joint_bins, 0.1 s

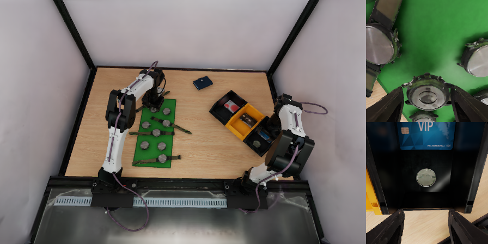R joints -22 87 64 -69 0 24, 230 -399 110, -1 1 -100, -72 -69 0, 48. L joints -19 133 111 -70 1 0, 414 155 44, -3 1 -100, -34 -94 0, 52. Camera -203 19 972, 50 -2 -87, 1 -100 3

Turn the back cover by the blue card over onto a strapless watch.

128 129 124 133 128 128 131 128 129 129 126 127 129 105
